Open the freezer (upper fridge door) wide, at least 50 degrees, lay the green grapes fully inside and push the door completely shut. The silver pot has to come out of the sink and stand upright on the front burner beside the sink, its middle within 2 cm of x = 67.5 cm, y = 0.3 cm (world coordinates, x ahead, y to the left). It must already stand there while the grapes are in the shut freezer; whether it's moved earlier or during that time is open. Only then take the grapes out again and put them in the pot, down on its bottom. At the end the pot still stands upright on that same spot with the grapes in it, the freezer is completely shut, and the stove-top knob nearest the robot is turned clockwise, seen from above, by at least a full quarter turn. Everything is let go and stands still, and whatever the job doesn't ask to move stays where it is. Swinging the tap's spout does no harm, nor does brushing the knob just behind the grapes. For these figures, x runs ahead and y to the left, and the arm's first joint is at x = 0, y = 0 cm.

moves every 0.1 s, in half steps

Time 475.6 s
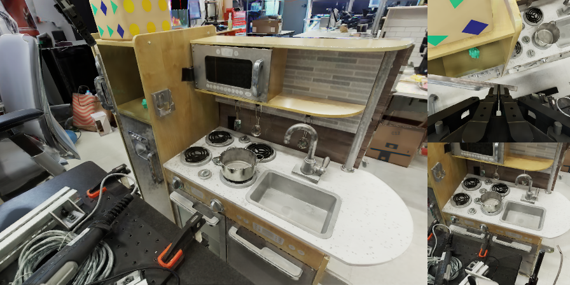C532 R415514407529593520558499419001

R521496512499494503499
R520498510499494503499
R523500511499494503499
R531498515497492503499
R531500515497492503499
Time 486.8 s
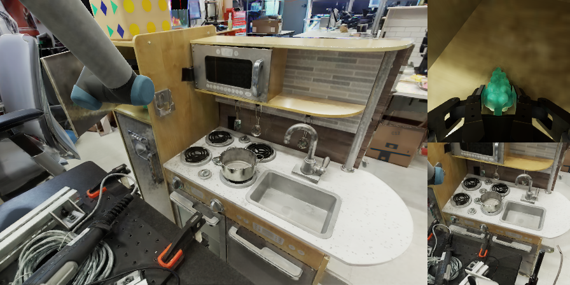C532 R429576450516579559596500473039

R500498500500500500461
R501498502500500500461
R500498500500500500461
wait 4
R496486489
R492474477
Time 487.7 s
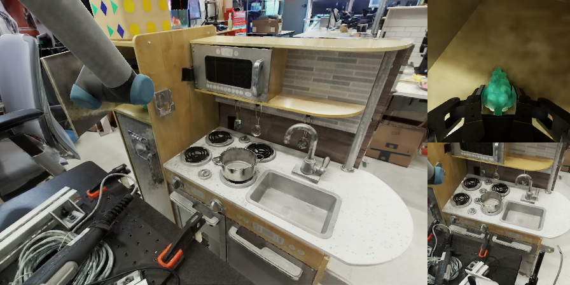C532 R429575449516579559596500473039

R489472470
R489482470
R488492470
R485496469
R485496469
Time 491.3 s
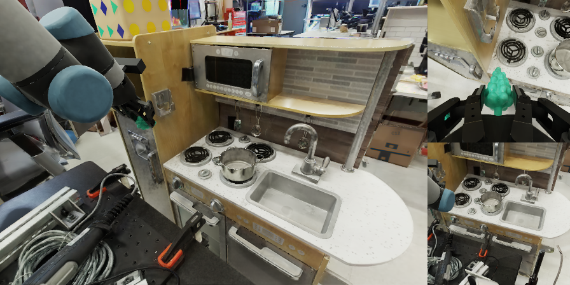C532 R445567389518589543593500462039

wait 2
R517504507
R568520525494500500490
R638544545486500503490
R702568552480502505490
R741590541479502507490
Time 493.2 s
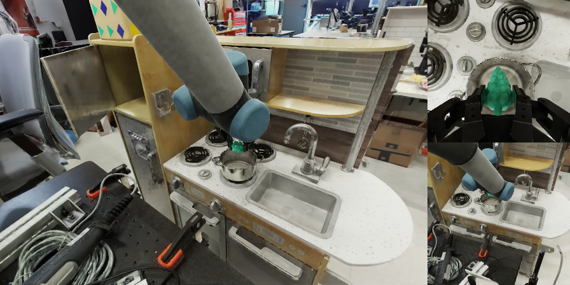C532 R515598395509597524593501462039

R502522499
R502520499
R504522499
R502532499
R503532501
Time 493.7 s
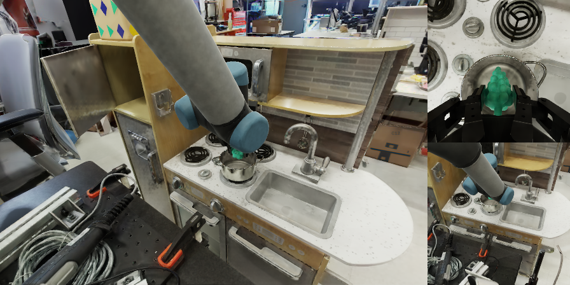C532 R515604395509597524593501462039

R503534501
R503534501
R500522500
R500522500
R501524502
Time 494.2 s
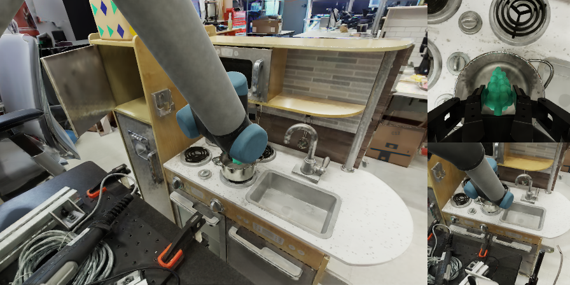C532 R515610395509597524593501462039

R501526502
R501518502
R500516500
R500510500
R503506501
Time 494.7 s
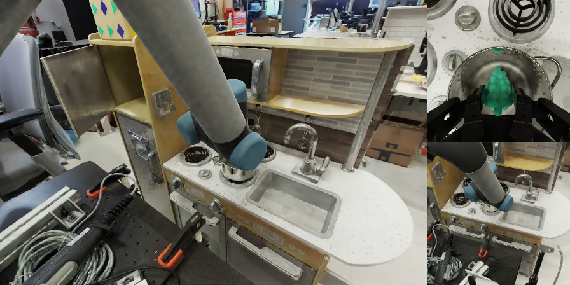C532 R515614395509597524593501462039

R500502500500500500514
R500502500500500500511
R500502500500500500511
R500502500498500501506
hold
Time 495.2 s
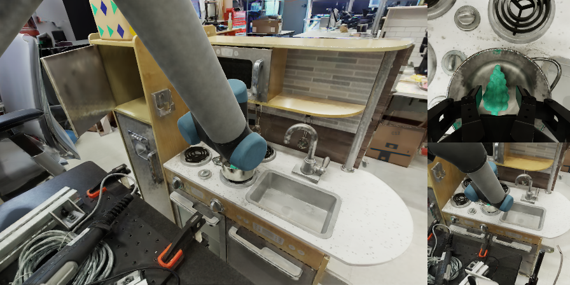C532 R515614395509597524593500462050

hold
hold
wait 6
R500464500
R500428500
R500398500
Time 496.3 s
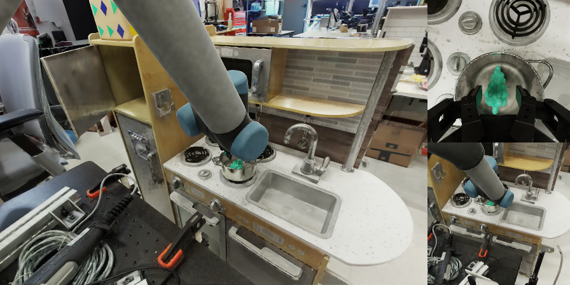C532 R515607395509597523593501462050

R500398500
R499434498
R499470498
hold
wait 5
R461472499503504497500
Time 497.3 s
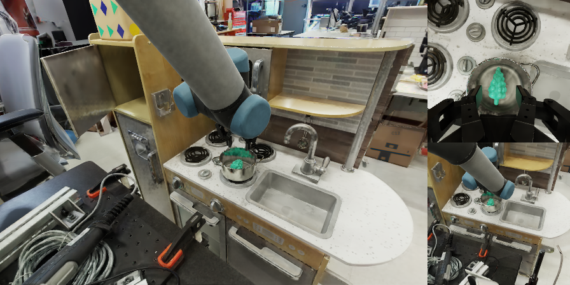C532 R515596395509597524593500462050

R423446497507508495500
R391426498509512495500
R394426499509512495500
R392428499509512495500
R393428497509510495500
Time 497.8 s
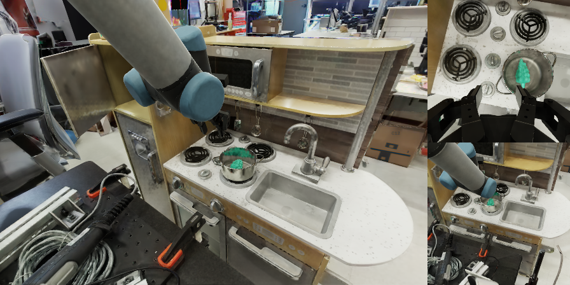C532 R492581394515595529589499454050

R391428498509510495500
R393428497507510495500
R391428498507512495500
R393428497509512495500
R391428498509512495500
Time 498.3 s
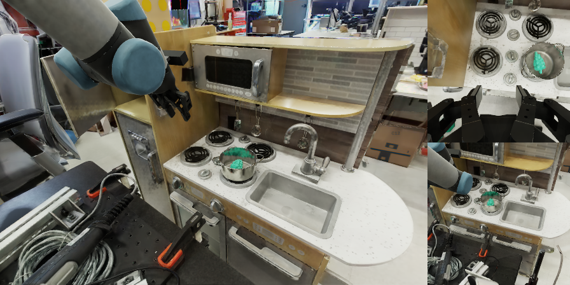C532 R470566393521592532585499447050

R393428497509510495500
R393428497508510497500
R393430497508510497500
R396430500504508501500
R399430503501506502500
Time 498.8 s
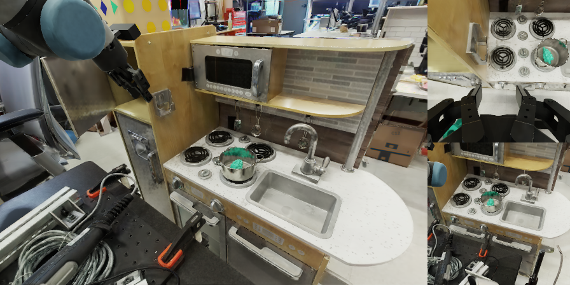C532 R444548393526590536580500440050

R403428506497504510486
R403424513494502513486
R402420515489500518476
R400416518488500519488
R398414518488500521478
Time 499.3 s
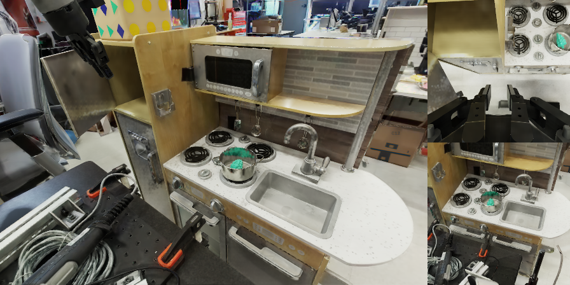C532 R422531395516595529579505439024

R399414520488498521489
R405420518490498520480
R411424518490498520490
R434448512494500513487
R455468509494500508500
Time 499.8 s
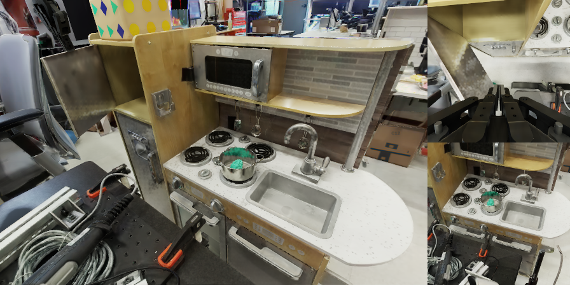C532 R403515398502598521579512439002

R472486505
R473490507498500505500
R469494509
R467496507498498505500
R467496507
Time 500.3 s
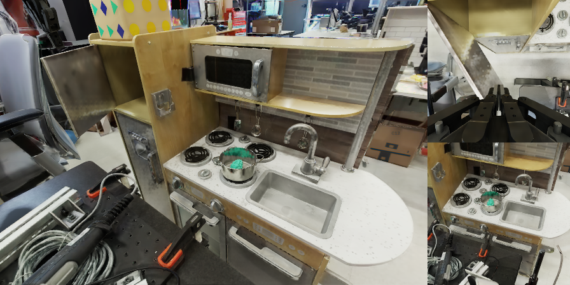C532 R397513399500598520578512439001

R467498507498498505499
R465500508
R465500508498500505499
R465500508
R465500508
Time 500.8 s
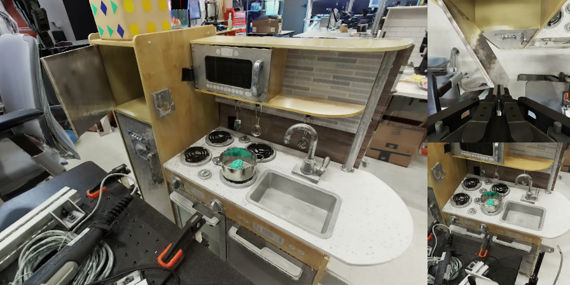C532 R389513400497598518578514439001

R464500506499500503499
R467500507497500503499
R468500507498500505499
R467502507
R467502507499498504499
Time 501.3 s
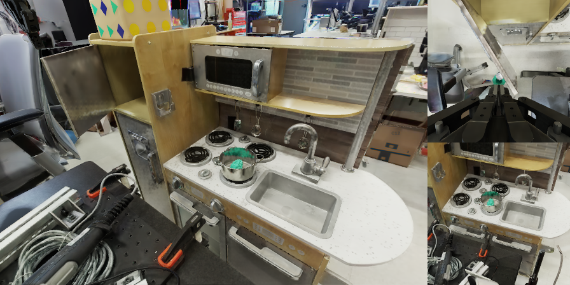C532 R382513401494598517578515439001

R465502508497498503499
R473500507
R479510505
R483522506
R489520504
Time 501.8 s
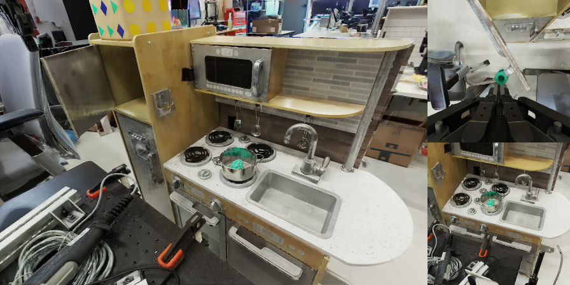C532 R377515402493598516578515440001

R494522502
R498526501
R498536501
R501538502
R501530502
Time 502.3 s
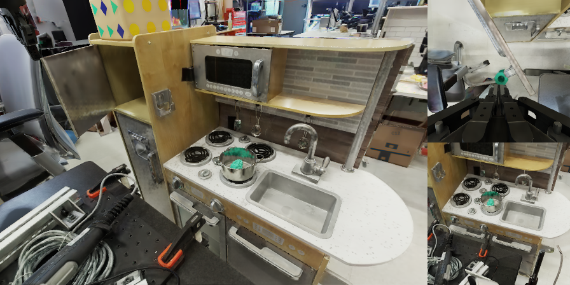C532 R376521402493598516578515440001

R511524500
R519522500501500497499
R516518499
R519510500
R525504500501502497499
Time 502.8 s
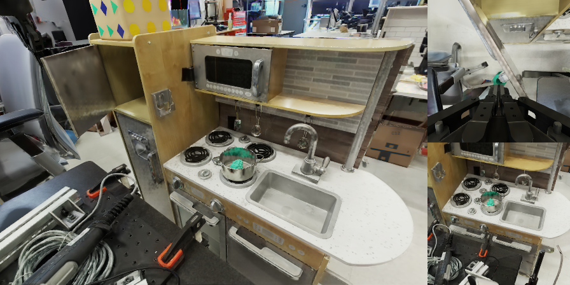C532 R379524402494598517579515440001

R534504499502502495499
R534504499504502494499
R534504499
R534504499502500495499
R534504499502500495499
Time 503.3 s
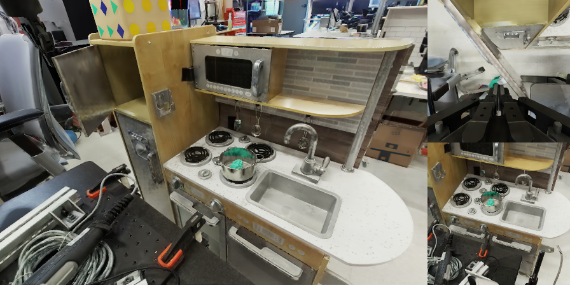C532 R387525402498598519579513439001

R521504499
R523504500503502497499
R526502502502502495499
R535502503504502494499
R533502503504500494499
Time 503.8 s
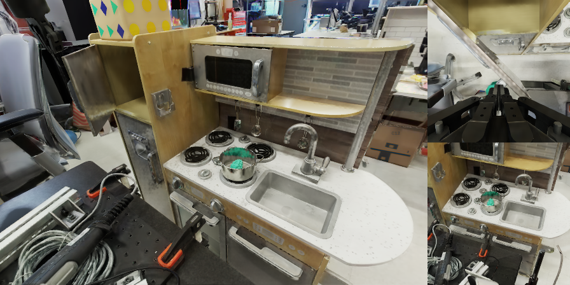C532 R393525402502598521578512439001

R533502503504500494499
R535502503504500492499
R535502503504500492499
R528502501502500495499
R527500503502502495499
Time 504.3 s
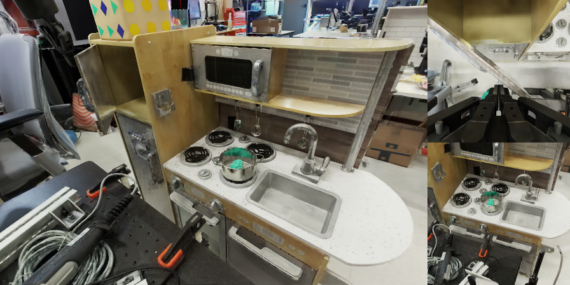C532 R400526403507597525579510439001

R528500507504502494499
R533500510506502492499
R533502510504500492499
R533504510504500492499
R533504510504500494499
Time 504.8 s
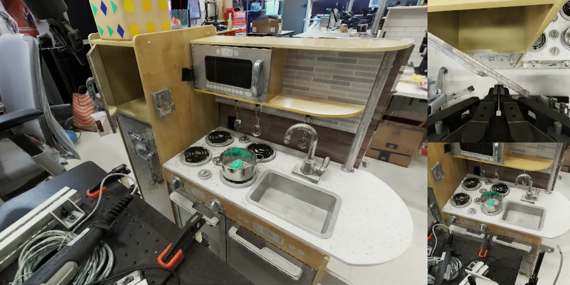C532 R407525405513595528579508439001

R533504510504500494499
R526504508
R525504510502500495499
R526504514504502492499
R531502517506502492499
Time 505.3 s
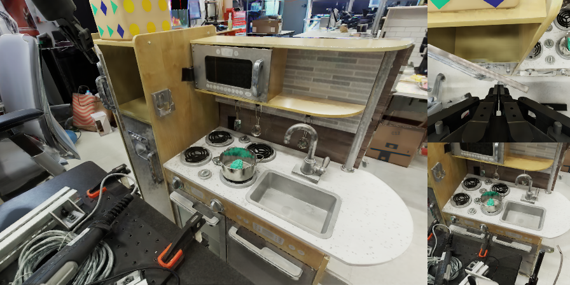C532 R414525407517593531579506439001

R531504517504500492499
R531504517504500494499
R531504517502500493499
R531502517504502494499
R524502513502500495499
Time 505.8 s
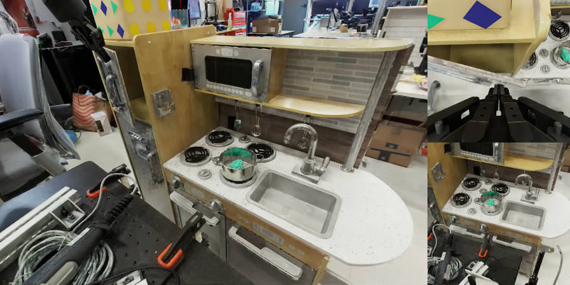C532 R420525410522592534579504439001

R522502514502500495499
R518504515502500495499
R520502516
R518502515503500497499
R517502513502500495499
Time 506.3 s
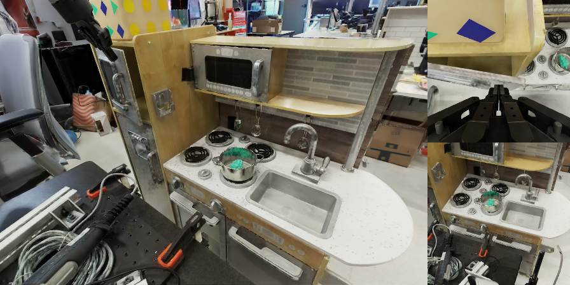C532 R424525413525590536579503439001

R515502514
R513502512
R510502511501500497499
R510502509
R510502509
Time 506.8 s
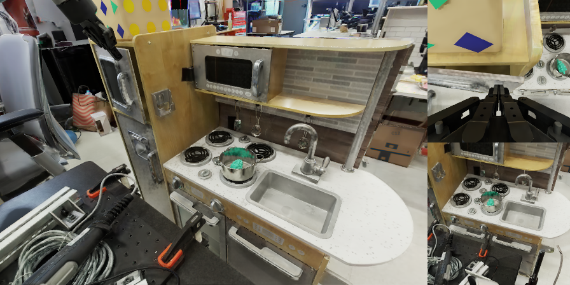C532 R427525415528588538579501439001

R509504507501500497499
R507502508
R507502508
R505502507
R506502506
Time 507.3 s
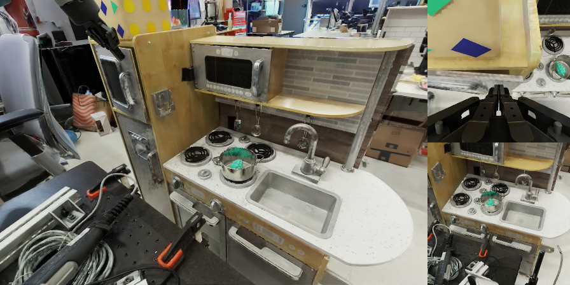C532 R428525416529588538579501439001

R506500506
R507502508501500497499
R505500509
R505502507
R504502505
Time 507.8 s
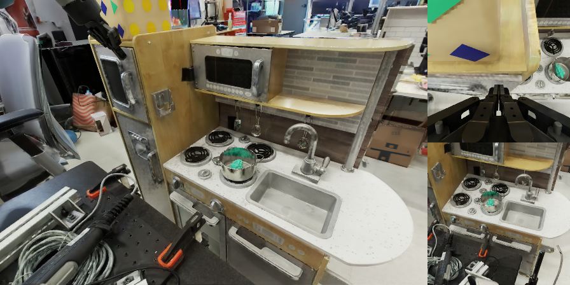C532 R429525417530587539579500439001

R505502507
R505502507
R505502507502500499499
R506502506
R505502507
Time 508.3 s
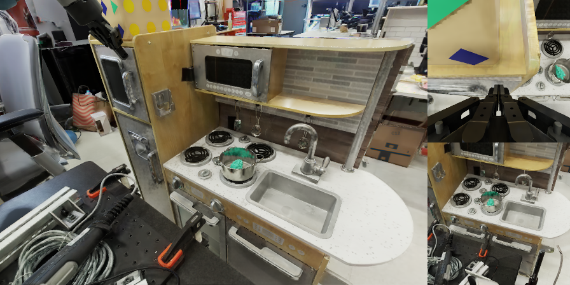C532 R430525418530587540579500439001

R503502503
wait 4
R501502504
hold
R501500504
R501500504
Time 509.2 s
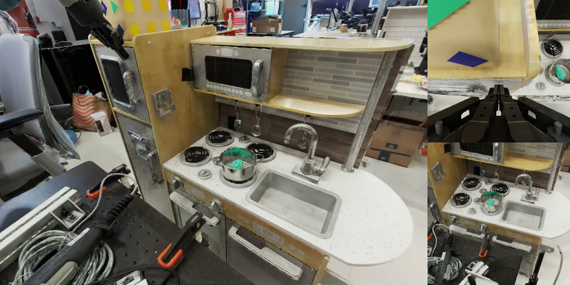C532 R430526418530587539579500439001

hold
R503500503
R503500503
R503500503
hold
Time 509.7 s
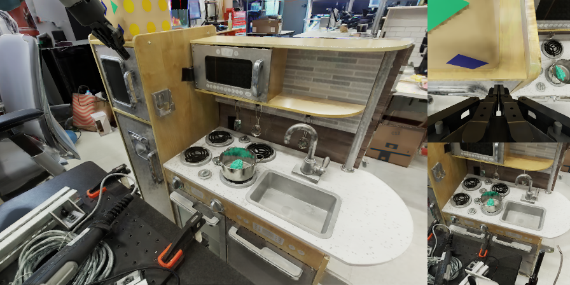C532 R431526419530587539579500439001

R501498504
R501500504
R501500504
R500500500
hold
R499500498
hold
R487478475500500500540
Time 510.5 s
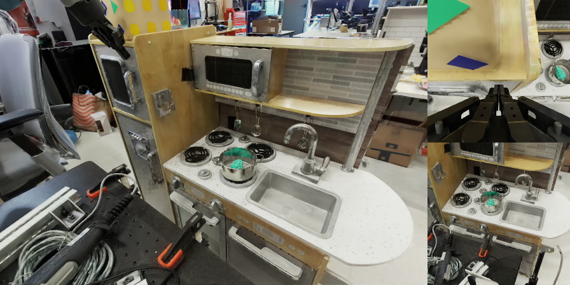C532 R431525418530587539579500439002

R474458450500500500540
R463442430500500500540
R462442428500500500540
R475464454500500500540
R488486479500500500540
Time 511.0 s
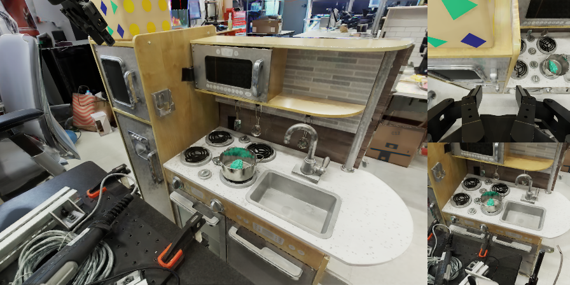C532 R425514407530587540579501439055

R499504496500500500536
R499502496500500500524
R499502496500500500512
hold
hold
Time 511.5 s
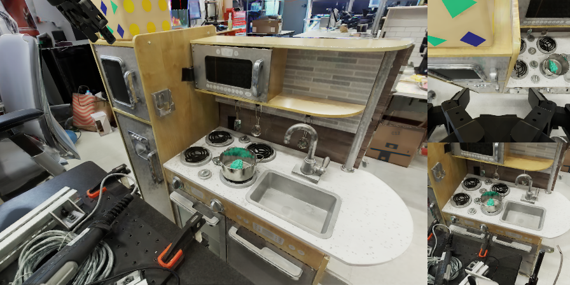C532 R425515406530587540579501439085

hold
hold
hold
hold
hold
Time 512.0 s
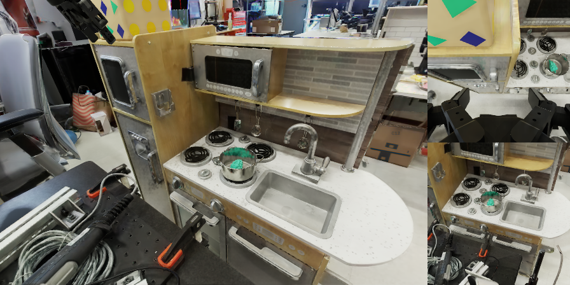C532 R425515406530587540579501439085

hold
hold
hold
hold
hold
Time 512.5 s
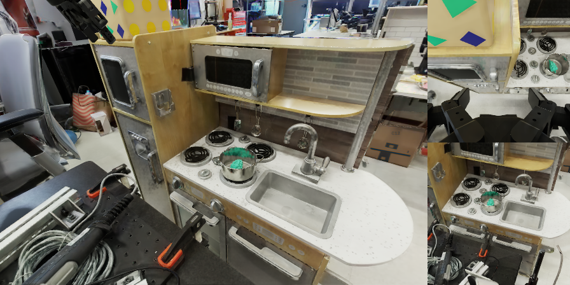C532 R425515406530587540579501439085

done
